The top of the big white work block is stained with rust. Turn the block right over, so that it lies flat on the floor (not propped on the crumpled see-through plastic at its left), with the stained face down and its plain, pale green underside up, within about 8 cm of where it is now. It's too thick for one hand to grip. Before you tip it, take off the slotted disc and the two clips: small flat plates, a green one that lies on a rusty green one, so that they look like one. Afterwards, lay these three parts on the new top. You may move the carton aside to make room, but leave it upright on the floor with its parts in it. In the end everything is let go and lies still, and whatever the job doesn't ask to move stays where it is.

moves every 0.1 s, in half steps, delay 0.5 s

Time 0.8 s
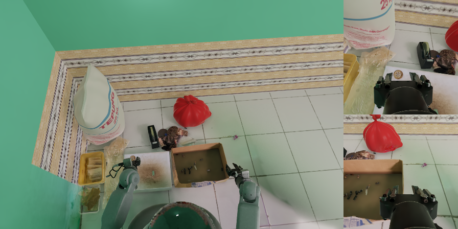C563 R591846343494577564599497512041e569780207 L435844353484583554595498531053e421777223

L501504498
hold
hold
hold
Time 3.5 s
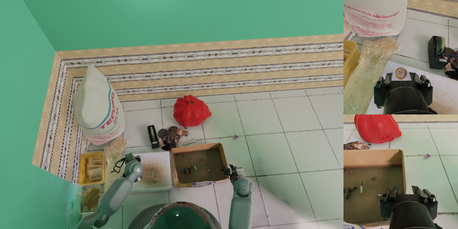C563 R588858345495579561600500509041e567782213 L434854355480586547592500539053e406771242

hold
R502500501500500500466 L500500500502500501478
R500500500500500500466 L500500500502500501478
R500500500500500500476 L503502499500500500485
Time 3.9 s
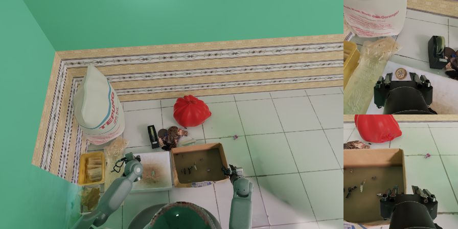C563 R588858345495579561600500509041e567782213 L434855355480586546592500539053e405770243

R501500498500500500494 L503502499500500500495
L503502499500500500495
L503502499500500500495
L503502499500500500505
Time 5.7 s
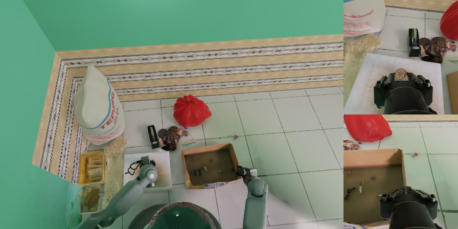C563 R611858344494579561600500509004e583779215 L466846345488588547597501524036e412774245

R531500499 L616498470498518499500e552508535
R515500501500500500537 L614506469497518501500e550502543
R508498502500500500537 L614508474499518502500
R501488503502500501526 L584552477499514502500
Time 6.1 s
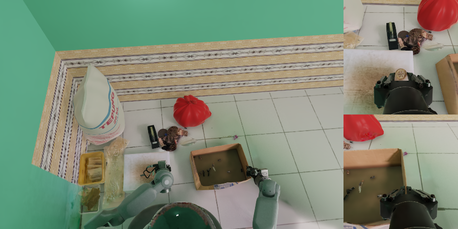C563 R624858343494579561600500509004e590776218 L491845338495589546600500510036e422776250

R499476502502500501509 L555590486500508500500e535498523
R500458500 L511618494e520496523
R499446502 L496620503
R500446504 L485610504
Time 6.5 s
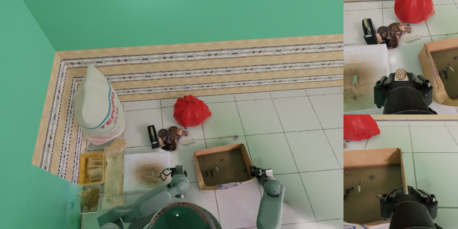C563 R628858343495579561600500509032e593775218 L515846331502589545600500497036e432778255

R499452502 L488594503
R500468500 L491564505
R499478502 L491546505
R498492499 L493522506499500502519
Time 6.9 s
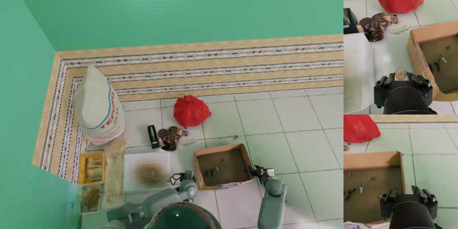C563 R628851343495579561600500509040e593775217 L524867329505589545600498493036e440779258

L495506506499500502519
Re489506504 L499492506500498500513e493494519
Re489506506 L500488504e491494520
R496498505 L498458508
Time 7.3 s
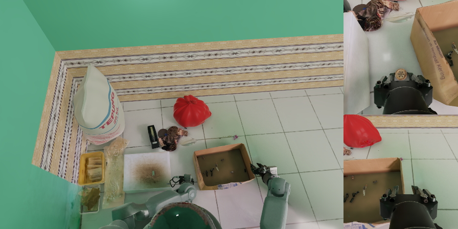C563 R629844343495579562600500509040e595774215 L523881329504589544600499493036e444779259

L497432505
L506396507504500497473
L507376508504500497473
L499366506502500496481
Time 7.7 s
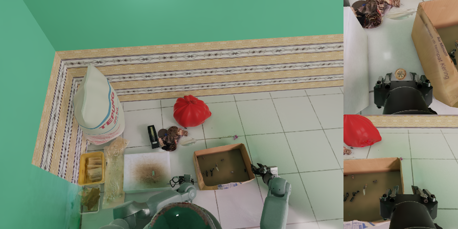C563 R629844343495579561600500509040e594774215 L523882329503590544600500493054e444778261

L489364508502500496495
L441396512493494497500
L405426511483488494500
L372462515481486498500
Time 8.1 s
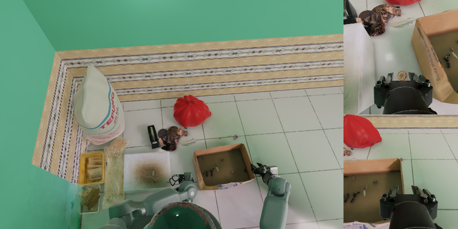C563 R628844343495579562600500509040e594774216 L521865329501590544600502493031e438777262

Re489506506 L372480513483486499500e402460516
Re488508507 L367496511482486500500e399450521
L366498517484488501500
L391514511487490500500
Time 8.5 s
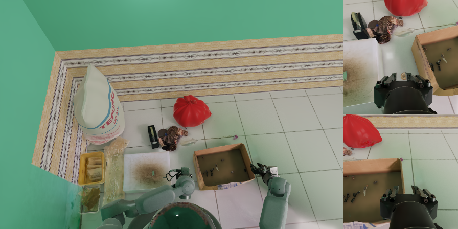C563 R628844343495579562600500509040e593775216 L510846328501593536600500497027e427774262

L409526510493492501500
L437532502e450460512
L455528501e457460522
L476514504
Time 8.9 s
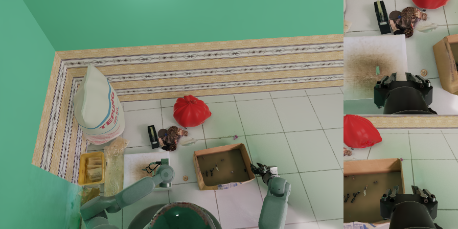C563 R628844343495579562600500509040e592775216 L484845328499598521600499506027e410767263

L488504501
L497496505
L497496505
L497496505
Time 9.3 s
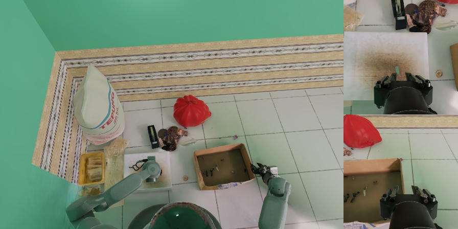C563 R628844343495579561600500509040e592775216 L471851329499598518600499509027e401762263

L497496505
L496498505
L496498503
hold
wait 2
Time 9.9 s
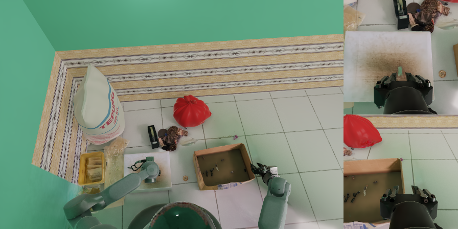C563 R628844343495579562600500509040e592775216 L470852329498598518600500509027e399760264

hold
L500506504498498499500
L499514506
L500518504
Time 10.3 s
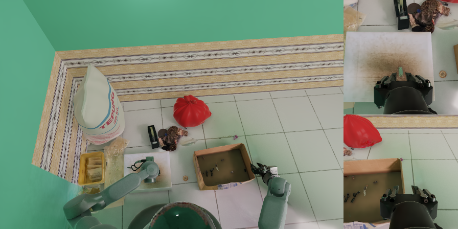C563 R628844343495579562600500509040e592775216 L470852329498598518600500509027e399760264

L500516500e494484522
L502512496e491480524
L494510499
L497510496498498499486
L497508496498498499486
L497506496500500500491e495490511
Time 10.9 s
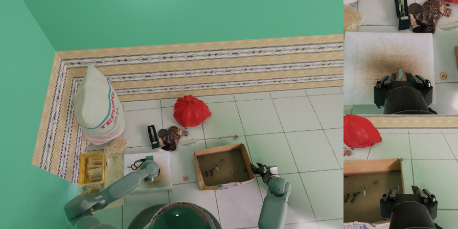C563 R628844343495579562600500509040e592775216 L471854330499598518599499510027e399759265

L497504496e497490512
L497502496
L500502496
L500502496
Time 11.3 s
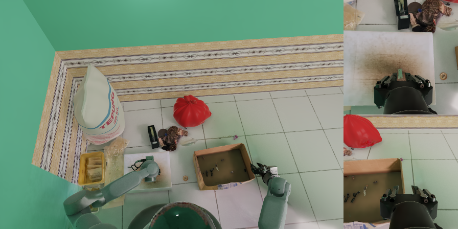C563 R628844343495579562600500509040e592775216 L470855330499598518599499511015e398757268

L502502496
L502502496
L502502496
L501502498497500501494
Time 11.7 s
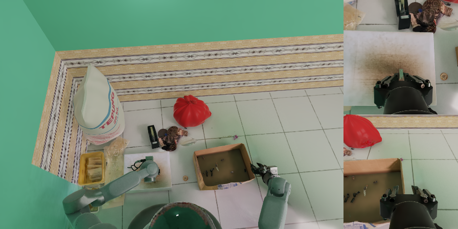C563 R628844343495579562600500509040e592775216 L470855331499598518599499511014e398756269

L501502498497500501494
hold
hold
hold
hold
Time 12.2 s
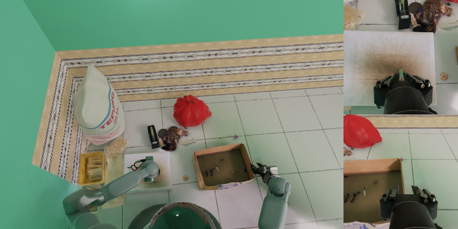C563 R628844343495579562600500509040e592775216 L470855330499598517599499511011e398756269

L496480503
L493460506
L472444536504500500500
L456442561509500500500
L432462585511500501500e463450518
L423482594512502499500e468450521
L404496596510500502500
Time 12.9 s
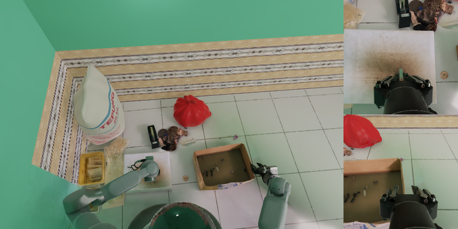C563 R628844343495579562600500509040e592775216 L469852329498599516599500511010e396754270

Re486506507 L406500593509500504500
Re485508508 L408498598510498502500
L407496600510498502500
L403504598510498502500e495464531
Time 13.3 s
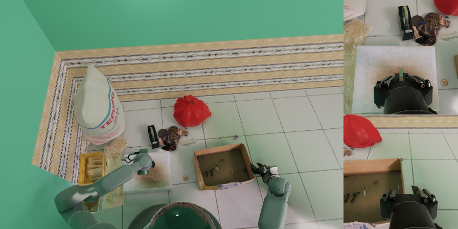C563 R628844343495579562600500509040e591776217 L458845345500597523600498509010e391748272

L406510597510498502500e501466536
L420554571502498505500
L447594543492498503500
Re485508508 L475618515487498500500
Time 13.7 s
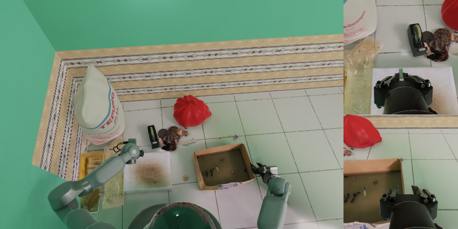C563 R628844343495579562600500509040e590776217 L443845361499596528600499507010e389742275

Re482508509 L474618508488496501500
L482606500488498501500e586526547
L481592498489496504500e592522545
L477560507493496506500
